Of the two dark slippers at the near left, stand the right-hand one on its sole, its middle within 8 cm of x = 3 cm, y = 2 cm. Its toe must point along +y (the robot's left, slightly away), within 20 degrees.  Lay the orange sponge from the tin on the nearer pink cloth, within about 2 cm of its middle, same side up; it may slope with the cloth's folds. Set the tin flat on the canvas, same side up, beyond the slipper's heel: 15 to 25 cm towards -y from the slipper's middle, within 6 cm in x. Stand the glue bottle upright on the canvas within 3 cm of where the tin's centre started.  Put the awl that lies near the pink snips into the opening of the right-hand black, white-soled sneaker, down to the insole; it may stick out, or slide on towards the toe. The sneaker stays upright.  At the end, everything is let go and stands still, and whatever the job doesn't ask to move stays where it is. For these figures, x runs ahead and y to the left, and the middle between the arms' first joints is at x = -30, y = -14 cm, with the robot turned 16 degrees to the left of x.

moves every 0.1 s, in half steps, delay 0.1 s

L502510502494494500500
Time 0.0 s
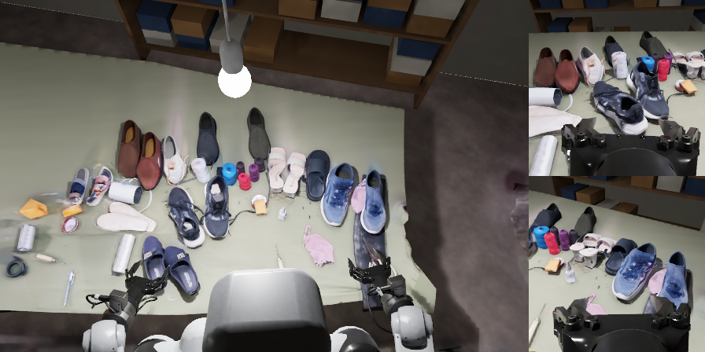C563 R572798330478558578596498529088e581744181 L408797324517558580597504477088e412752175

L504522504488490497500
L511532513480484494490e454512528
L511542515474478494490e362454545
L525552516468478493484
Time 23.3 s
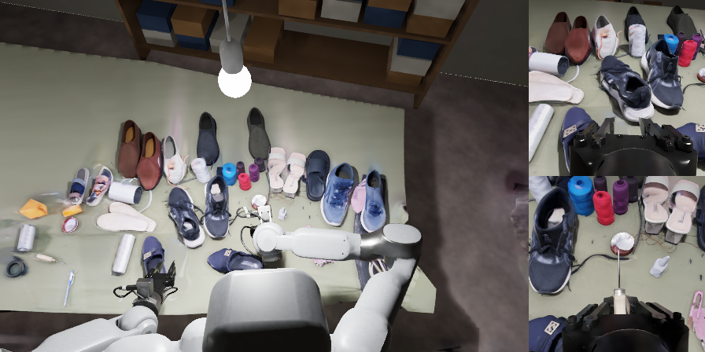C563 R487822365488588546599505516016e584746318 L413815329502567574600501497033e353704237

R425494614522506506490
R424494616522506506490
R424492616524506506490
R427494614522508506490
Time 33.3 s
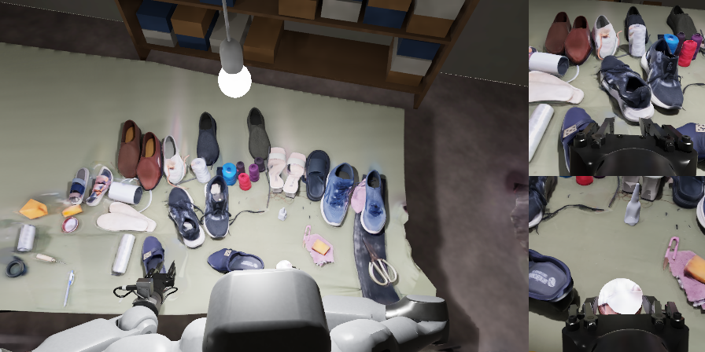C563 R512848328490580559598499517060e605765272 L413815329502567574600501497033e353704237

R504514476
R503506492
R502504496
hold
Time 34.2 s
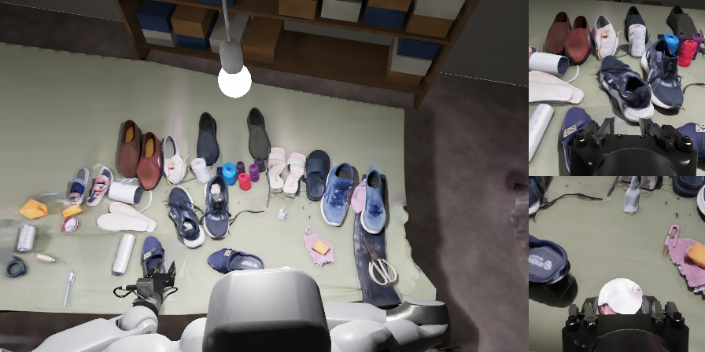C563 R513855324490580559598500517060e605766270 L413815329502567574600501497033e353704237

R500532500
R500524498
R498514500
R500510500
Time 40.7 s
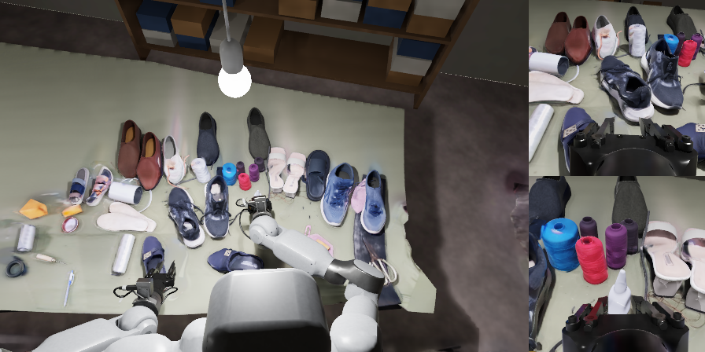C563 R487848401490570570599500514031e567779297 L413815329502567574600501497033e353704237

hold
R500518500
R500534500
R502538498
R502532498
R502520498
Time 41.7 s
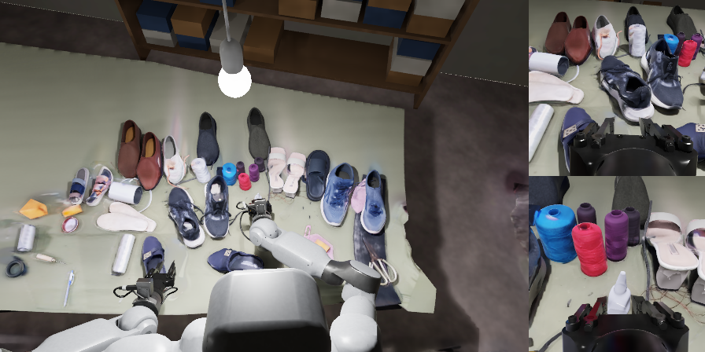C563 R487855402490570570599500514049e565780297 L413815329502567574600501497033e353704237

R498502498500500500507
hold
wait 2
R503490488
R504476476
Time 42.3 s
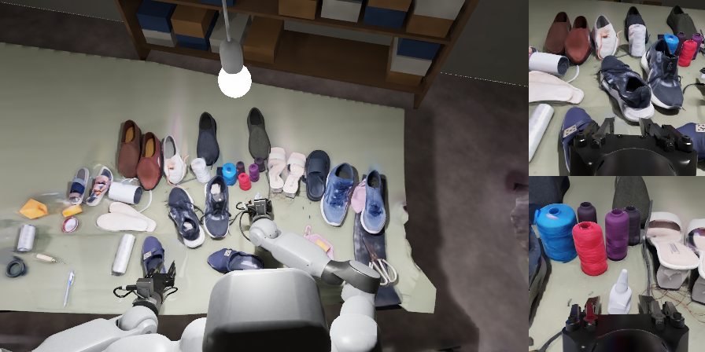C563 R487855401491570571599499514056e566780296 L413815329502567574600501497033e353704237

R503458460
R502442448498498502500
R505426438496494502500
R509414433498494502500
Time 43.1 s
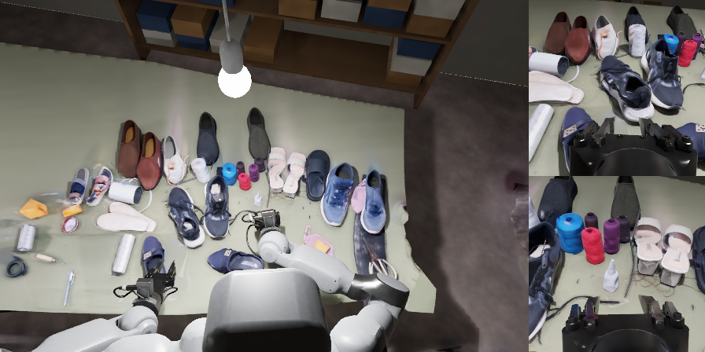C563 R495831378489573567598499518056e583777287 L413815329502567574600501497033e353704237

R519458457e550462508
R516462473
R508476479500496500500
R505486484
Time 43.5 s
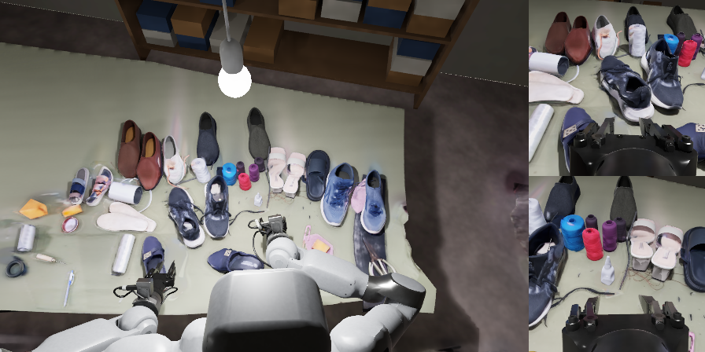C563 R499823370486574566598499521056e592771287 L413815329502567574600501497033e353704237

R503494492e513482511
R500498496e509484515
R502496502
hold
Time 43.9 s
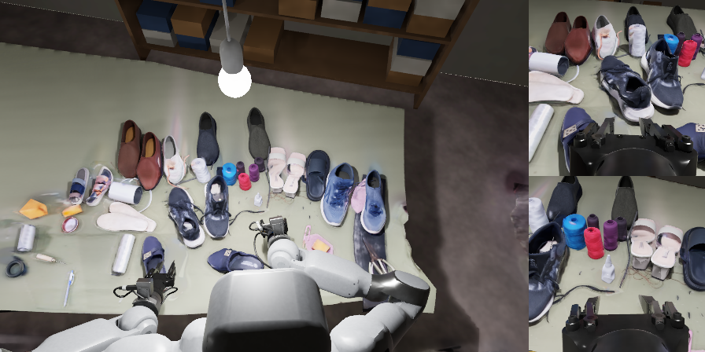C563 R499823369486574566598499521056e594769288 L413815329502567574600501497033e353704237

hold
hold
hold
hold
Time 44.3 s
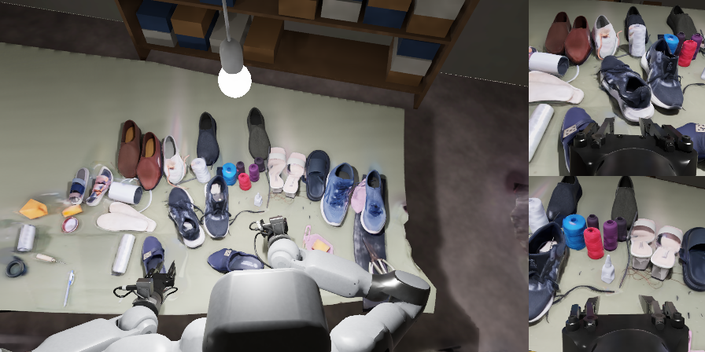C563 R500822369486574566598499521056e594769288 L413815329502567574600501497033e353704237

hold
hold
hold
hold
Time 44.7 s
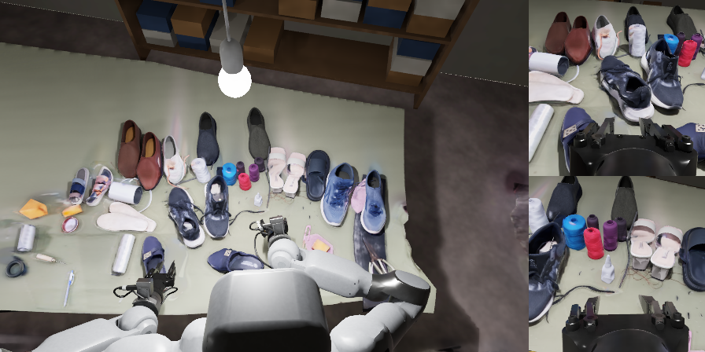C563 R500822369486574566598499521056e594769288 L413815329502567574600501497033e353704237

hold
hold
hold
hold
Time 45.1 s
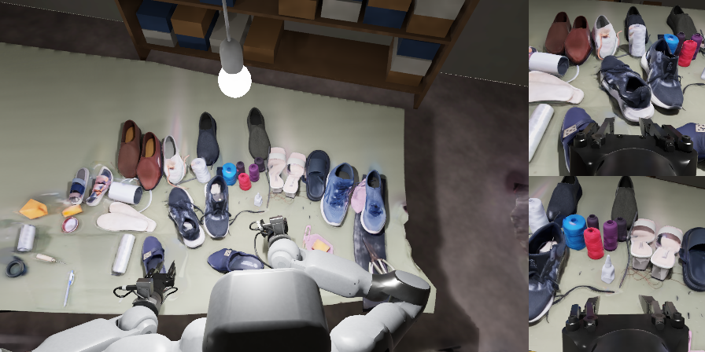C563 R500822369486574566598499521056e594769288 L413815329502567574600501497033e353704237

done
